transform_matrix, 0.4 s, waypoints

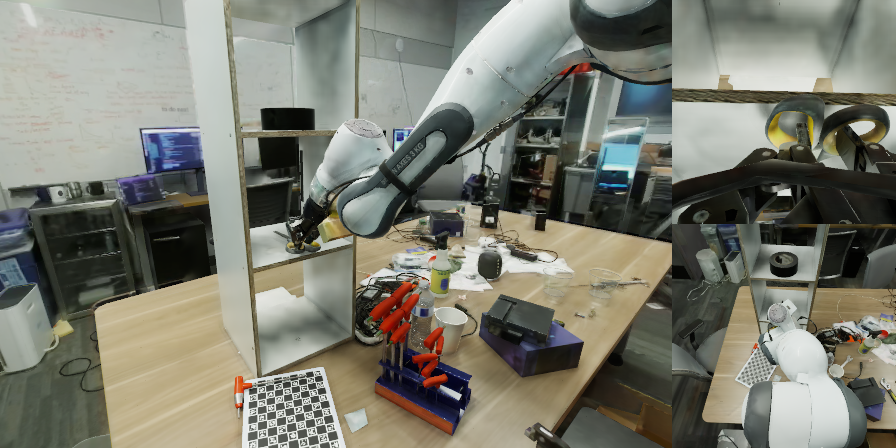R 742 63 349, 60 3 -80, -4 100 1, 22. Camera 82 436 628, 78 -56 -29, -58 -81 0
matrix: -0.798 -0.037 0.601 0.742 -0.023 0.999 0.030 0.063 -0.602 0.010 -0.798 0.349; gripper: 0.022

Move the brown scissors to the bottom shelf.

matrix: -0.807 -0.042 0.589 0.717 -0.034 0.999 0.026 0.062 -0.589 0.001 -0.808 0.361; gripper: 0.000
